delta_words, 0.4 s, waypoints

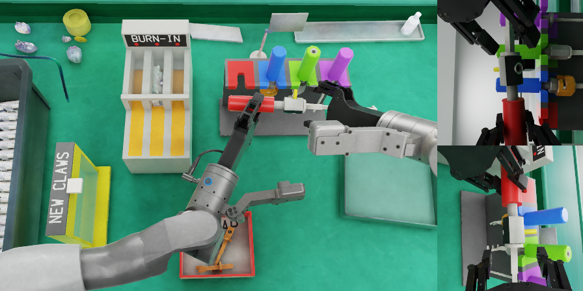R 178 577 309, -54 61 58, -1 -70 72, 57. L 82 588 320, 43 -3 90, 9 100 -1, 26. Camera 838, 2 93 38, 100 -2 0

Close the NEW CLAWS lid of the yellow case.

R left 16 up 4 away 8 tipaway 0 open 1 L near 1 tipaway 0 close 26
